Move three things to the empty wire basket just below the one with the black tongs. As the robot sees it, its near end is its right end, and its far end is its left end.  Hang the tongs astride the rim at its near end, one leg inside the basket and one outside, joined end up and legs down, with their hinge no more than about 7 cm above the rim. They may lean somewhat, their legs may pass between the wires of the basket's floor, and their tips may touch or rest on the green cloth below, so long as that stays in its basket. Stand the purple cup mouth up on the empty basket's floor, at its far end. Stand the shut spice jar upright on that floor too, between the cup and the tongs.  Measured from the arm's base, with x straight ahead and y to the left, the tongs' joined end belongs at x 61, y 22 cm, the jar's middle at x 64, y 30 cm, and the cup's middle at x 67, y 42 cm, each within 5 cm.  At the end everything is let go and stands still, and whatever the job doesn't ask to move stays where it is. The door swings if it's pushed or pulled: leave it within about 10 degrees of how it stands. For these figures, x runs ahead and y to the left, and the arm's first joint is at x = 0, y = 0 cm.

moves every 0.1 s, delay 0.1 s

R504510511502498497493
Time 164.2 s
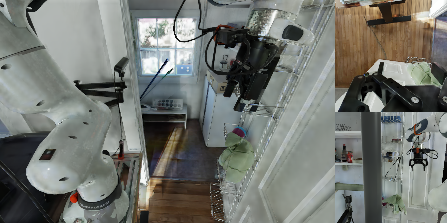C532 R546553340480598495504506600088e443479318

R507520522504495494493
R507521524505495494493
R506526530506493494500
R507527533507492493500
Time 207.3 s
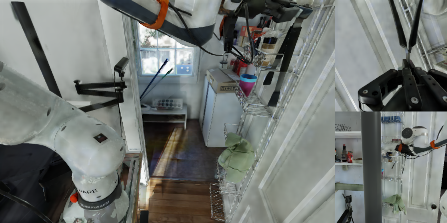C532 R589494358597519488519460590005e439484288

R494438477504495506496
R495435479504495505496
R496430484503495504496e502503493
R496427488502495504496e507500498
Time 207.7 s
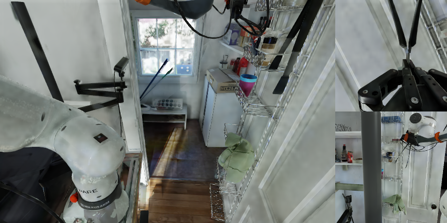C532 R587477348596524489521457588005e436487282

R496428487500496503496
R496431486500497503496
R495450479499497503496
R494467472498496504496
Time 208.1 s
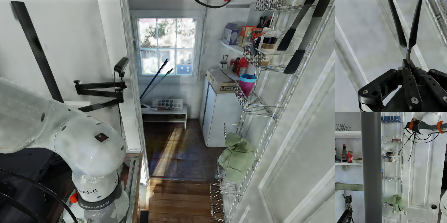C532 R585458341596526490521457588005e436487281

R496483480498496503496
R496507486499495503496
R495525494499495502496
R495530501499494502496
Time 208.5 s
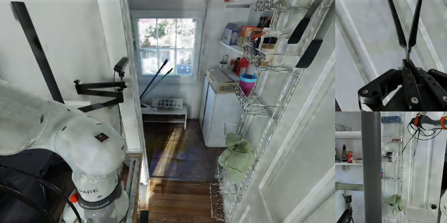C532 R585453332595528488523458588005e435488279

R495537506498494501496
R495538508499495499496e484507493
R496542510499496497496e482506497
R497544513499496497496
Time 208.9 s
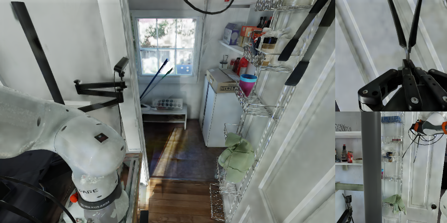C532 R585466332594531489523461589005e433490277

R496544517499496497496
R495541520500496497496
R495538523500496497496
R496537525500497497496
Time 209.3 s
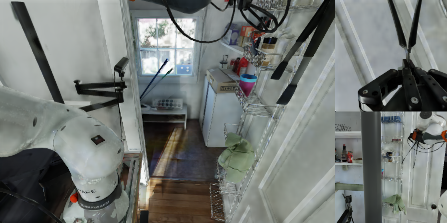C532 R585481335595530489523462590005e430490278

R497536526500497497496
R498536526499497497496
R500534524499497497496e497492517
R502530522499497497496e499491519
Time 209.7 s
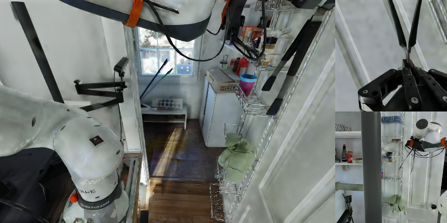C532 R584494341595529490521462590005e429490279

R504525519499498497496
R506515516
R506512515
R505508514
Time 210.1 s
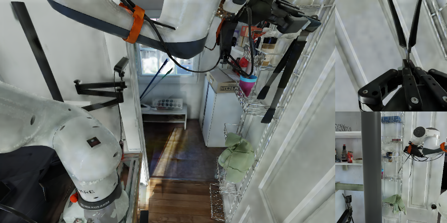C532 R584503343596527489521462590005e428489281

R505508513500497498496
R504507512500497499496
R504506512
R504505511
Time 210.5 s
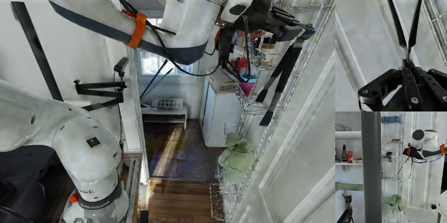C532 R584507345596527489521463590005e428488282

R505505512499498498496
R505505512499498498496
R505503511
R505500510
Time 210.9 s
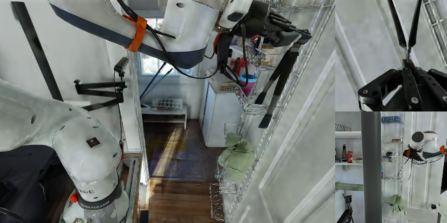C532 R583509345596526489520463591005e428488283

R505497510
R505496509
R505496508
R506496506
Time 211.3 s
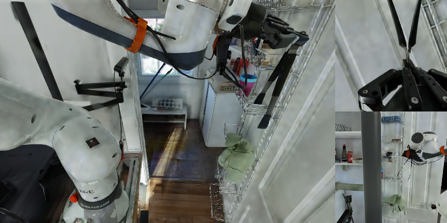C532 R583510346596526490519463591005e429488283

R505496504
R504496502
R502498501
hold
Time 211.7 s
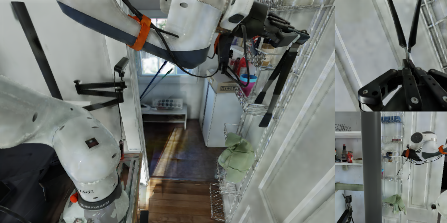C532 R585509348596525491519463591005e429487285

hold
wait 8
R497510495498500501496
R497521490496500502496
R496530488495500502496
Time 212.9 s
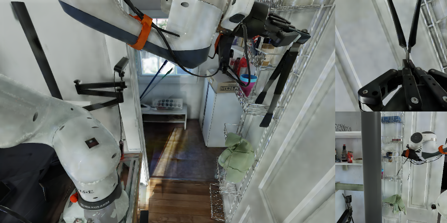C532 R585510348596525490518464591005e430487285

R496535487496500503496
R498534493497500502496
R500531499
R502529506498500502496
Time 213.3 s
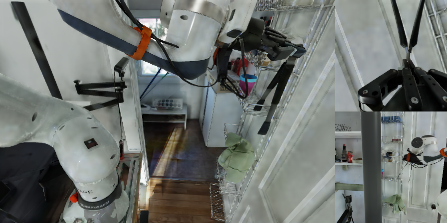C532 R584518346596525490519468593005e429487286

R505528511497500502496
R507526520493501503496
R508524529489501503496
R509527536487502503496
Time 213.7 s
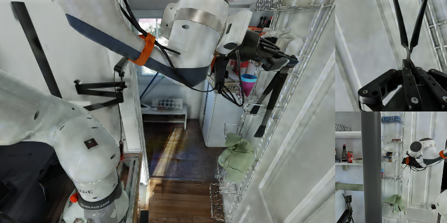C532 R585524349596526490518470594005e432485288

R511532537486503503495
R511528528490503503495
R512532525491503503495
R512533524491504503495
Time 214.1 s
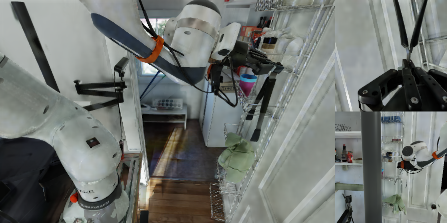C532 R586532359596527488518480596005e438482295

R510526518492504502495
R510531520492504502495
R510538522492503503495
R509532516494503503495
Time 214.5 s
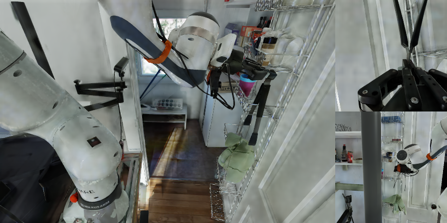C532 R588539366595527485519487597005e445480302

R511534515495503505495
R512533512496503507495
R511526508497503506495
R510527508498503507495
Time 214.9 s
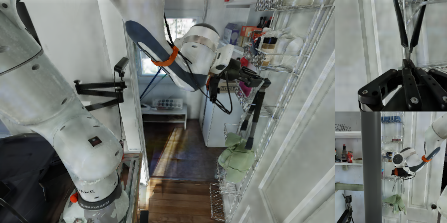C532 R590548371594530484519491598005e451479309

R508527507499503508495
R507527506500503508495
R506522504500503507495
R505520503500503506495
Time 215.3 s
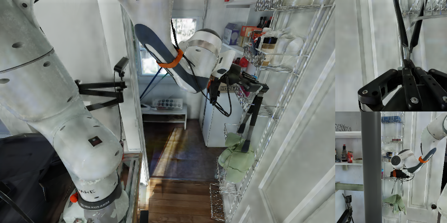C532 R592554373593534484520492598005e455479313

R505517502500502506495
R504517502501502506495
R504516501501502506495
R504515501501503505495
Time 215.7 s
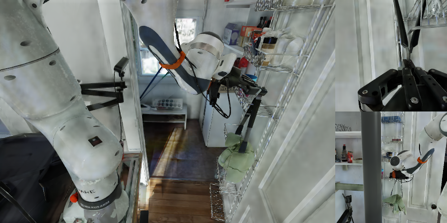C532 R592558375592537484520492598005e457479316

R504515501501503505495
R504514501500503505495
R504512500500502504495
R503509500500502504495
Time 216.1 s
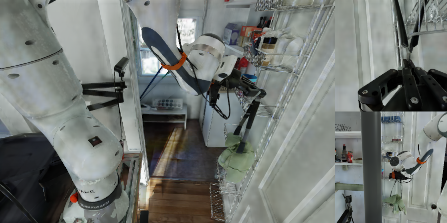C532 R593560375591539484521492597005e458479317

R502507499500502503495
R502506498500502503495
R502505498500502503495
R502505498500502503495
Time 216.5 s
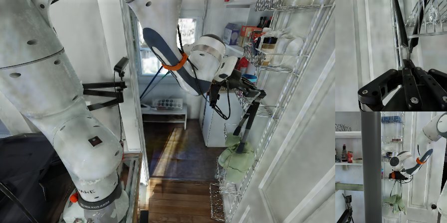C532 R593561376591539484521491597005e459479318

R502505498499502503495
R501504499
R501503499
R500502499
